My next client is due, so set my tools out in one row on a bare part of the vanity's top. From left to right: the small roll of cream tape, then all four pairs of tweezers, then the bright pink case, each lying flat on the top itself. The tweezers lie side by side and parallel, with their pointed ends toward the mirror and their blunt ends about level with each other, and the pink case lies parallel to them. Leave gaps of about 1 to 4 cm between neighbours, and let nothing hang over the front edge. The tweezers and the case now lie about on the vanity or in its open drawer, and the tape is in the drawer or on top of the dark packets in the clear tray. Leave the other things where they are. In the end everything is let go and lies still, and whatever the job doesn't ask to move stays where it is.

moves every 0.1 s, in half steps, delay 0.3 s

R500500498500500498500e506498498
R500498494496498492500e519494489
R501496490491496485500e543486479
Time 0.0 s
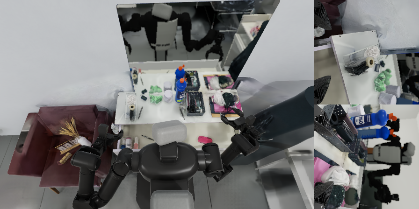C560 R618768398460524589591501541093e591797299 L426771366518559579597505475093e409765252

R499496486487492477500e560476470
R493500482482488471500e576466463
R485504481476486465500e588452459
R477510477474482462500e596438458
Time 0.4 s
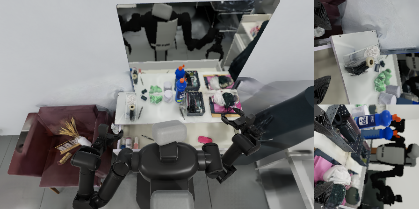C560 R618767397461530587591496542093e596795296 L426771366518559579597505475093e409765252

R468516476471478460500e598424462
R462526472467476458500e598410470
R454536467463472456500e595398482
R449548459461470456500e588390495
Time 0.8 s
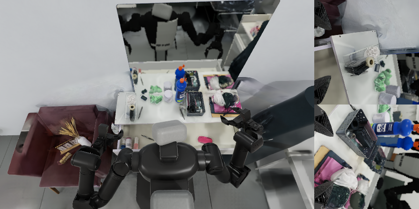C560 R615768393462553576583482553093e614784289 L426771366518559579597505475093e409765252

R447556453461468458500e577386509
R447562445460466460500e566386524
R452564439460466462500e552388539
R458564432462466466500e539398548
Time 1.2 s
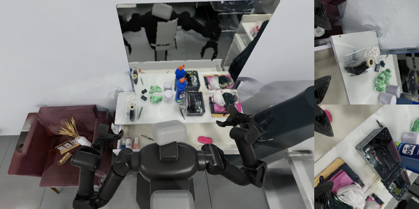C560 R606775386471580553564475573093e632764286 L426771366518559579597505475093e409765252

R464562430464470468500e527410552
R472554430466472472500e518422559
R476546435471474478500e509436554
R485536445477480483500e503452546
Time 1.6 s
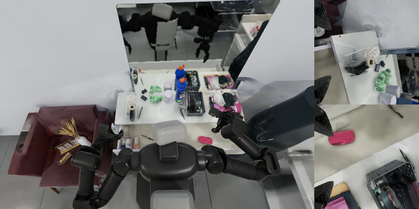C560 R597787374485596524539484590093e642742294 L426771366518559579597505475093e409765252

R489526459483484487500e500468536
R494516474490490493500e499482524
R497506488494496496500e499494510
hold
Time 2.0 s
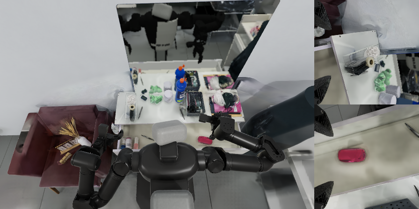C560 R593796362497600504523497597093e644730304 L426771366518559579597505475093e409765252

hold
hold
hold
R502504502e500504498
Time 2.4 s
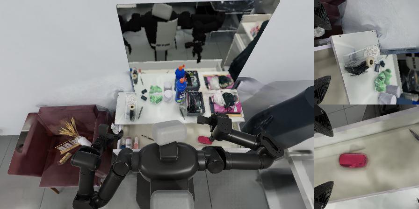C560 R592797360500600500519500598093e644728307 L426771366518559579597505475093e409765252

R504512504e500500500
R506522506500500498500e500494506
R510532507498500496500e499488512
R511542509e497486520
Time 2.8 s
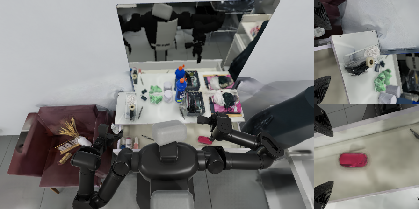C560 R593798360500600500520500598093e644728307 L426771366518559579597505475093e409765252

R511550509498500496500e497486522
R510556507498500494500e496484530
R508560504496498494500e494484534
R506562502e494490534
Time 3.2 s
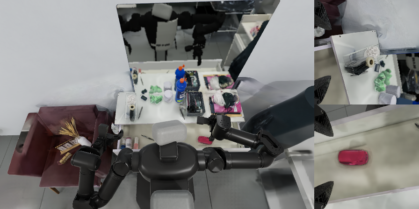C560 R594805362502600500520500598093e644726309 L426771366518559579597505475093e409765252

R502564498498502498500e492494533
R500564494e490496537
R498560492e490500537
R497554490498502498500e490504535
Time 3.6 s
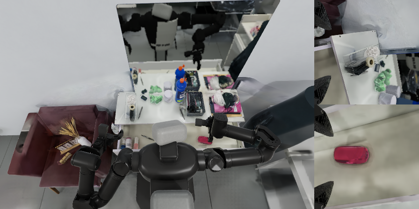C560 R596817364505600499519500598093e643724316 L426771366518559579597505475093e409765252

R495550486498504498500e488506535
R491542489500504498500e490508531
R493534490e491508525
R496526492e493506518
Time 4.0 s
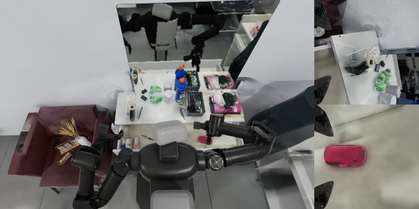C560 R595829363506600499521500598093e641723322 L426771366518559579597505475093e409765252

R498516494500502500500e497504510
R500506496e498502506
hold
hold
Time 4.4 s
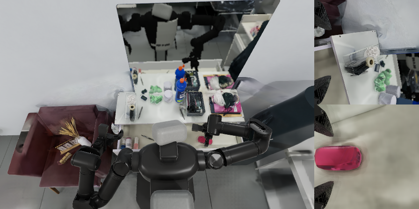C560 R594835361506600499522499597093e639724326 L426771366518559579597505475093e409765252

hold
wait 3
R502504500500500500480
R502508500500500500480
R504508500500500498484
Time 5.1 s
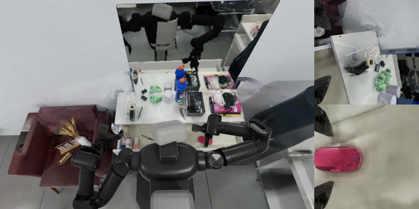C560 R593836361506600499523500597093e639725327 L426771366518559579597505475093e409765252

R502508500498500498493
R500508498
R500508500
R500508498
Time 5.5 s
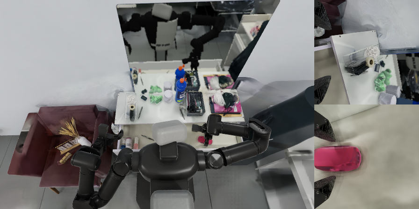C560 R594837361507600499523499597074e639725327 L426771366518559579597505475093e409765252

R500506500
R500508500
R500508498
R500506498
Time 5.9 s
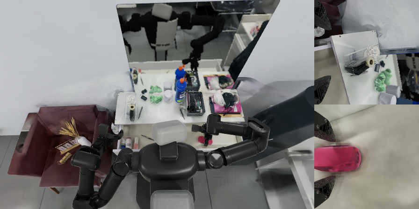C560 R594838361507600498523500597073e639725329 L426771366518559579597505475093e409765252

R500504498500500500465
R500502500500500500465
R500500498500500502472
R500500500500500500488
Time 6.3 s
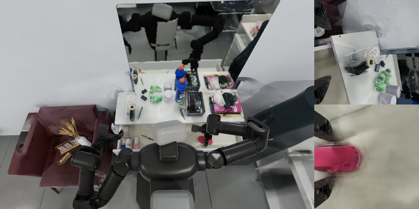C560 R594839361507600499523500597070e638725329 L426771366518559579597505475093e409765252

R500500500500500500488
R500500500500500500488
hold
hold
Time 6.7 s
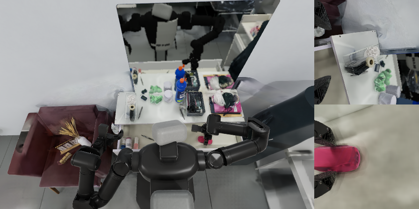C560 R594839362507600499523500597051e638725329 L426771366518559579597505475093e409765252

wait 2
R492498502500498502490e498498504
R467488512500494506490e491488521
R435472522501486510490e479474543
R412456533501480512490e466456560
R398442534501478512490e452438571
R392430531501476510490e440420572
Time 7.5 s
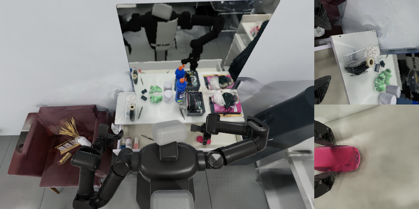C560 R589837362503600498520501598051e637723332 L426771366518559579597505475093e409765252

R395420522500476508490e428402565
R405416512500478506490e417388549
R420418505502484500490e408378532
R436422502504488496490e401378516
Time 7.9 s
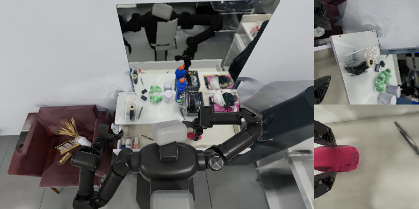C560 R567825366495600496504504600051e626710345 L426771366518559579597505475093e409765252

R448428499506492494490e400384496
R462438500507500492490e403394482
R472450504507504492490e410410471
R480460505507504492490e424430469
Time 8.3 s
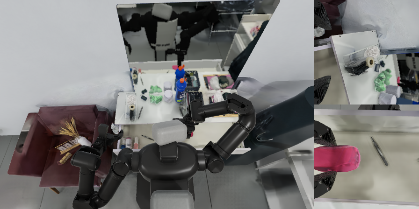C560 R550809365494600495494505600051e608687351 L426771366518559579597505475093e409765252

R488470507508504494490e442450473
R492482506506502496490e465470482
R500494506e484488493
hold
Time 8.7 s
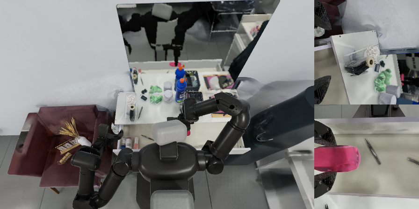C560 R543800364498600498497502600051e592670346 L426771366518559579597505475093e409765252

hold
hold
hold
R500500500500460500490
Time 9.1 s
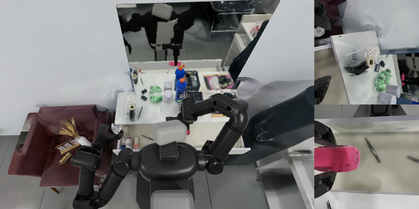C560 R543799365500600500497500600051e589668344 L426771366518559579597505475093e409765252

R500500500500422500490
R498500492498408500490
R499502490498408500490
R504504492498410500490
R508504494498412498490
R508502498500452498490
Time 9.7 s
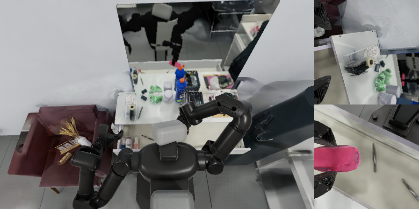C560 R542798366500600501445499583051e594669344 L426771366518559579597505475093e409765252

R506500502500490500490
hold
hold
hold
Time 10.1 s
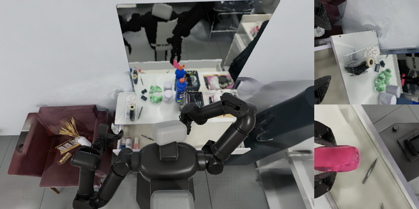C560 R543799365500600500412500548051e599671343 L426771366518559579597505475093e409765252

hold
R496500508e498502504
R482500527502494502490e491506513
R465500550502484506490e482512525
R454502571502478506490e472518536
R451504589504476504490e465526546
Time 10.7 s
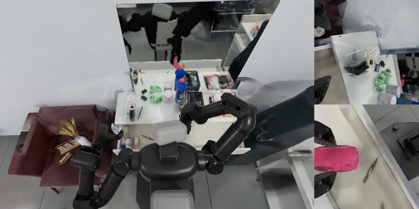C560 R542798366499600500412499548051e599672344 L426771366518559579597505475093e409765252

R448508595506472504490e461534550
R454512595506468502490e459538551
R463516590506468498490e457542549
R471518586506470496490e459544547
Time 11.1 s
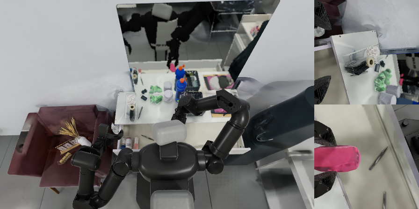C560 R533798382495600502405495532051e593676351 L426771366518559579597505475093e409765252

R478518573504472494490e462544540
R488518561504478494490e466540532
R493516545502484494490e475532524
R495510524500490496490e485520515
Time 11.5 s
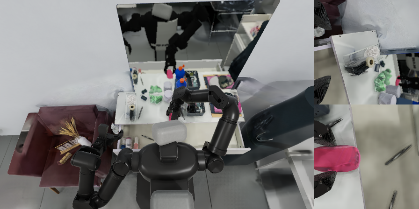C560 R527801399497600506400496508051e586683360 L426771366518559579597505475093e409765252

R495504510e492508506
R496502500
R496502498
R498502498
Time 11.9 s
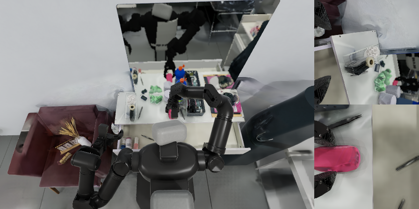C560 R526803408500600507400500498051e581689364 L426771366518559579597505475093e409765252

R498502498
R498502498
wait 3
R498506500
R500510500
R500508500500500500516
R502502500500500500516e520518505
R502498500500500500513e526520504
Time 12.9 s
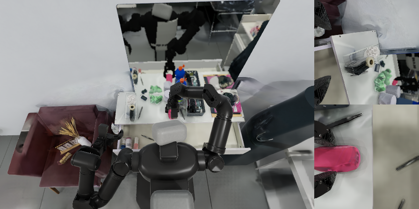C560 R525804407500600506400500498051e581690365 L426771366518559579597505475093e409765252

R498496498500502502506
R498488498
R500480498
R500476502e516502497
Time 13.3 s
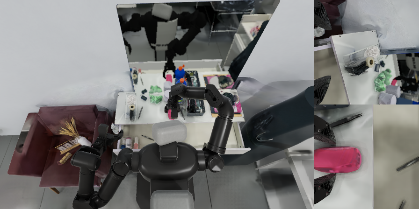C560 R526804408500600507400500498064e583692365 L426771366518559579597505475093e409765252

R500476500e518504497
R500478498500500502462
R500478498500500500462
R500484500500500500470
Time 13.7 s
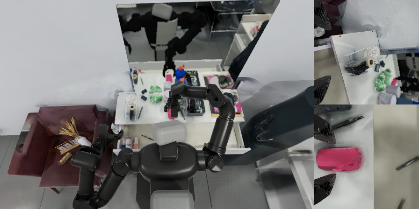C560 R526801408500600507400500498065e585691365 L426771366518559579597505475093e409765252

R500492502500500500488
hold
hold
hold
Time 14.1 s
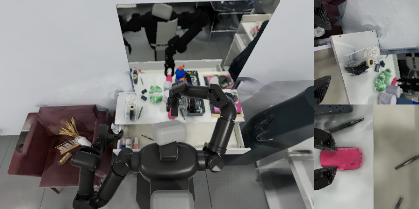C560 R525798407500600507400500498030e586691364 L426771366518559579597505475093e409765252

hold
R497502480498498500500e504500500
R490508430492488498500e512500497
R484510375484476497500e520502495
R487506351484470497500e524502495
R494502362488470497500e524504495
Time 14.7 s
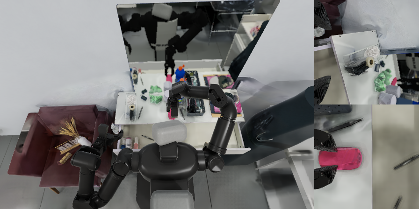C560 R525798404500600506400500496029e587691364 L426771366518559579597505475093e409765252

R498498404492478496500e516504497
R497498458496492500500e506502500
R500500492
hold
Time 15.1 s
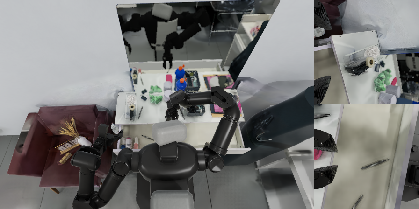C560 R523799378503600496403502477029e591691363 L426771366518559579597505475093e409765252

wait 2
R502518494498496498500e494512508
R503562480494488496500e483544525
R503612456486476493500e473584544
R504644428480470493500e465616548
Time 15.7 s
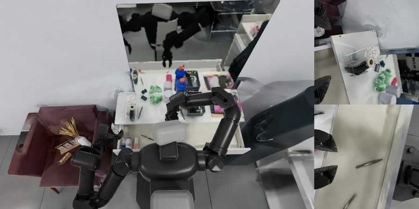C560 R523799375503600495403502475029e591693364 L426771366518559579597505475093e409765252

R500648410480470495500e464626540
R498626408482472497500e468614526
R498582432486480499500e477578513
R496534468492492500500e490534505
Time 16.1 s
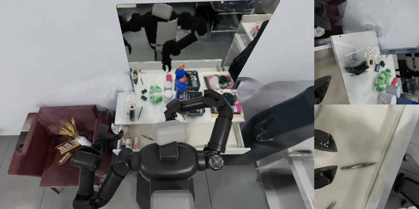C560 R524821366508599488409503458029e587707370 L426771366518559579597505475093e409765252

R498508492
hold
hold
hold
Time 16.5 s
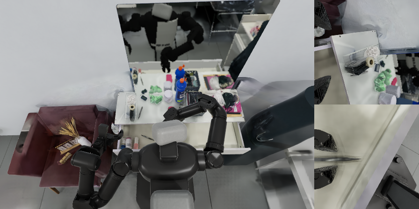C560 R524835356511598482414500448029e583721373 L426771366518559579597505475093e409765252

R498504500
R498508500
R498510498
R500510498
R500510500e510524497
R500510500e512528497
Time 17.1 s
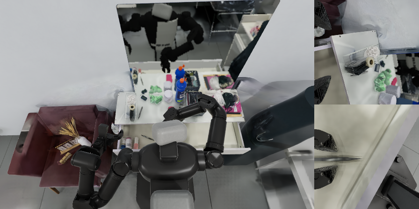C560 R524836356510598482414499448029e583722373 L426771366518559579597505475093e409765252

R498506496
R500504498
R500506502
R500506502
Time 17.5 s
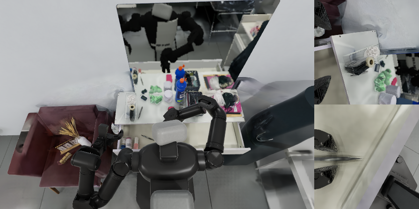C560 R524837355511598482415500448029e584726373 L426771366518559579597505475093e409765252

R500504500500500500471e506514498
R500504500500500500471e508512498
R500504498500502500480
R502504498500502500492
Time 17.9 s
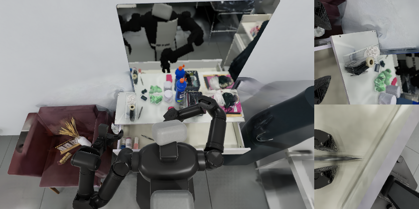C560 R524838356511598482415500448024e584726373 L426771366518559579597505475093e409765252

R502504498500500500492
R502504498500500500492
R502504498
R502504498
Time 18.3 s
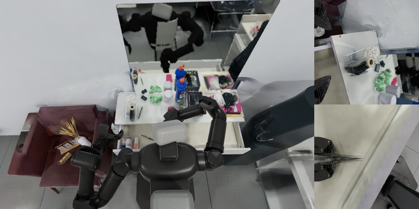C560 R523838356510598482414499448009e584727373 L426771366518559579597505475093e409765252

R502504498
R502504498
R502504498
R502504500
R502504500
R502504498
R502504498
R502504498
R502504498
R502504500
R502504498
R495484510502498500492e500492500
R478430539506492504492e500466500
R456362573511484511492e504434498
R443312592519476517492e506414494
R447296585523472517492e505410488
R458316563521474517492e505420486
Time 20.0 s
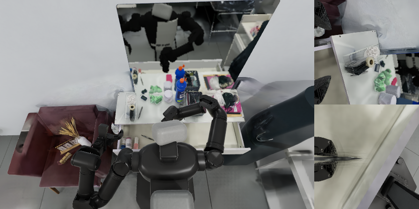C560 R521829359510598484417499444009e585723372 L426771366518559579597505475093e409765252

R474378540517482511492e505448488
R489448519508494506492e504478494
R496488504
R500498500
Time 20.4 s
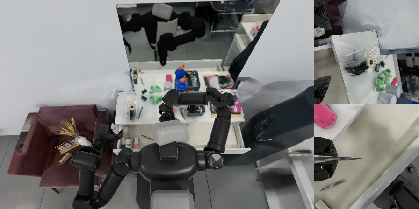C560 R513793373501600498429499429009e586708371 L426771366518559579597505475093e409765252

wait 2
R502500500500454500492
R502500500500410500492
R492500502500398500492
R482496505500402504492
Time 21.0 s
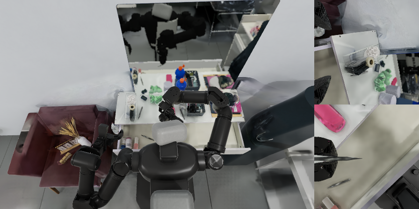C560 R512789375500600500436500423008e585706370 L426771366518559579597505475093e409765252

R486498499498442502492
R498490506502416500492e511438483
R501486510504382500492e540398463
R500480508502352500492e563382448
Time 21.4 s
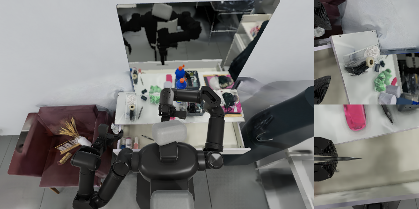C560 R512790374500600499487499401008e575710372 L426771366518559579597505475093e409765252

R510472503504318494492e578380439
R529468484503288486492e586394437
R552470467507266476492e589416442
R577478455514252467492e581444453
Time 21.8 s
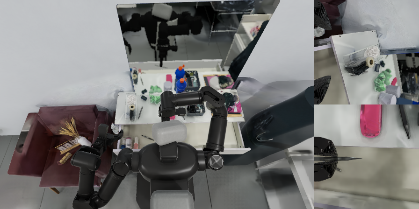C560 R507792378492600502512503401009e578700370 L426771366518559579597505475093e409765252

R595488454520248463492e566468466
R608500463520300461492e547482477
R611508477520352463492e531490486
R598512494516404467492e519494491
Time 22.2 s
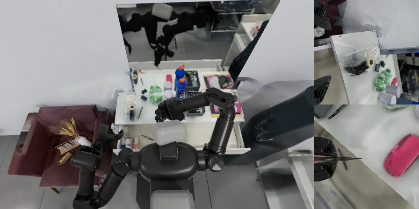C560 R498788379482598498572512432009e585692365 L426771366518559579597505475093e409765252

R562510506511456479492
R514502507504492496492
hold
hold
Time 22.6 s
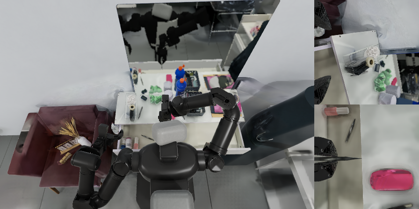C560 R511789375500600499600500500009e590690363 L426771366518559579597505475093e409765252

hold
R494520538506502502492e486502505
R488562625522504503492e453506517
R498590691534502500492e425510523
R516574661530500496492e435510518
R519534577514500495492e470506508
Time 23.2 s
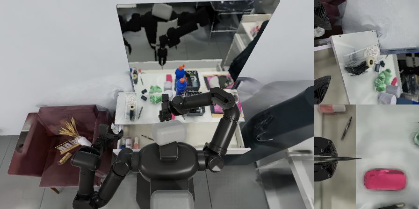C560 R510792382498600505600501502009e588690363 L426771366518559579597505475093e409765252

R507510516
hold
hold
hold
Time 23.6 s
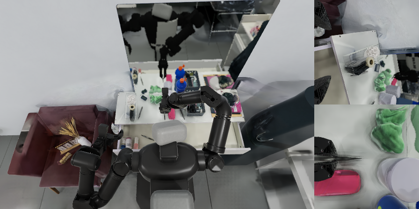C560 R511802407499598521600500502009e579691366 L426771366518559579597505475093e409765252

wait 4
R500504500
R500508500
R500508500
R500504500500502500514e482484493
R500500502500502500509e479478491
R502494504502500498507
